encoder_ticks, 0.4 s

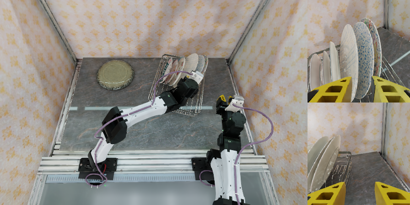R joints -13 27 22 2 -3 4, 272 -353 256, 98 -16 -6, -17 -98 -7, 30. L joints -58 121 110 -10 -32 2, 370 -189 270, 84 -44 -31, -51 -83 -21, 20. Camera -153 21 971, 49 -2 -87, -1 -100 2
1897,2357,2296,2072,2013,2096,30,1385,3427,3300,1936,1682,2066,20

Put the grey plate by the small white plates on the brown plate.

1897,2357,2296,2072,2013,2096,30,1387,3461,3292,1831,1645,2057,20
